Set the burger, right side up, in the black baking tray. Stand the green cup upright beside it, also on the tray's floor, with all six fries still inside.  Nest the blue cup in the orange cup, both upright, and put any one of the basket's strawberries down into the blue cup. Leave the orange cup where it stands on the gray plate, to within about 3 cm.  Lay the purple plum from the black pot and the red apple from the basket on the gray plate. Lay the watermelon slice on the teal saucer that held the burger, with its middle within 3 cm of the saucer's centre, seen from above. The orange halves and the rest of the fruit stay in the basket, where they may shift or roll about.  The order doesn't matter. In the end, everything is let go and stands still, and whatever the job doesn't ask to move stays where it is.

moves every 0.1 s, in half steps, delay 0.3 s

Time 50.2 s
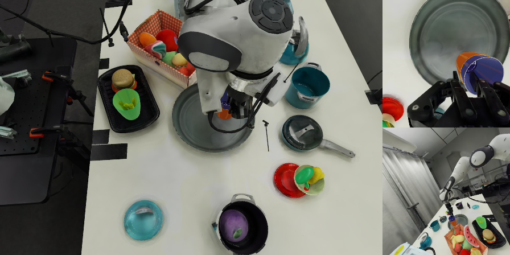C563 R525643342499599515489485598028e417528346

R495484407498498499529
R496492405498496499521
R499496407498496499512
R504496407
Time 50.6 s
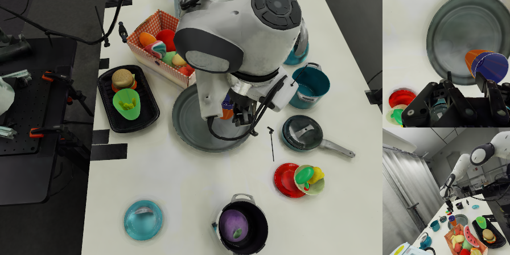C563 R525636332501599513491487599054e415526343

R508494407497496496500
R510496408497496496500
R511500406497494496500
R514502405497494496500
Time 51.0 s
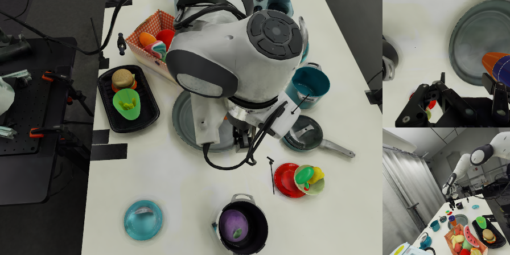C563 R523635317502599511491489599071e414525339

R516506405496494498500
R517508403496496498500
R518508401
R517508403499496497500
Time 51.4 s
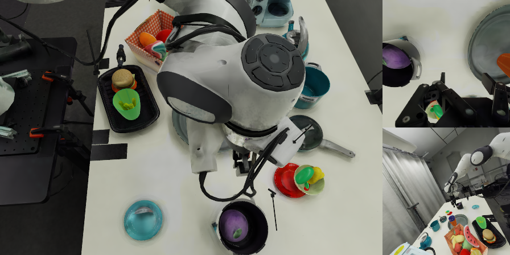C563 R522633303505599509491491599071e413526334

R518508401497494496500
R518508401497494496500
R517508403497494496500
R519514408498494499500
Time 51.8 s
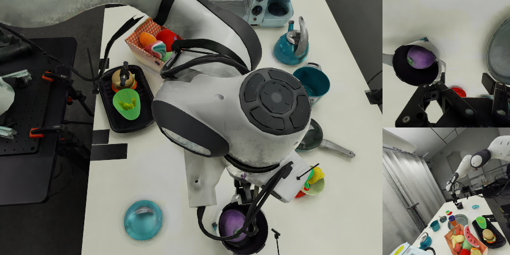C563 R522632288507600507492493599071e413529329

R521520418498494499500
R521524430
R521524443498494499500
R521522457
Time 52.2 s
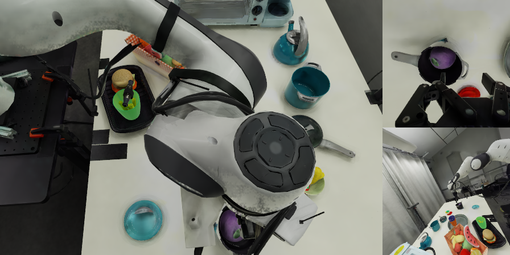C563 R522632274509599505492495600071e414533324

R519526472
R518528482
R517532489
R515532492
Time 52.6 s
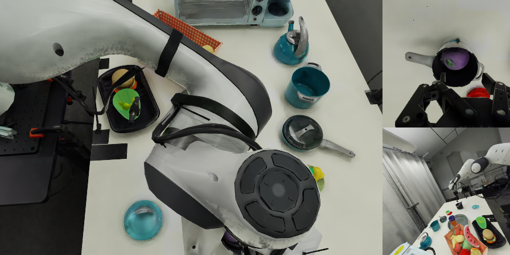C563 R523634266510599504492496600071e415539320

R515532492
R515530492
R515526492
R515522492
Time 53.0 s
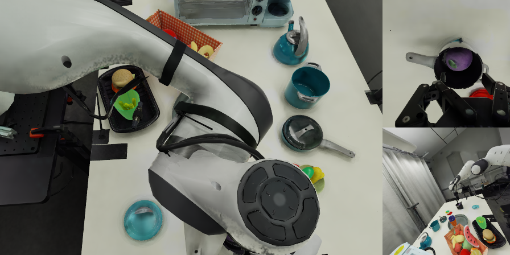C563 R523637265509599505491496600071e415541320

R514516491
R514514491
R513512493
R513512493
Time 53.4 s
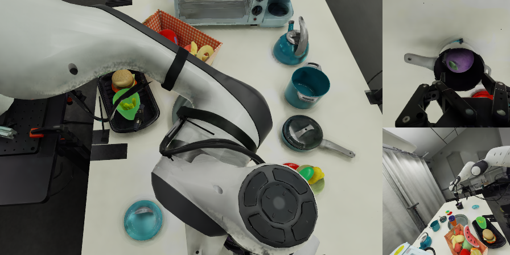C563 R524639265509599505491496600071e416543319

R513508493
R513500493
R513492493
R509486496
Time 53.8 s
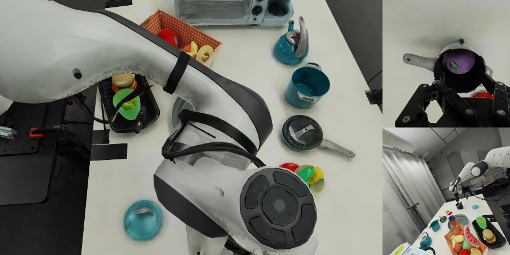C563 R524641265508600505490496599071e417545319

R505488498
R500492500
hold
R496502503
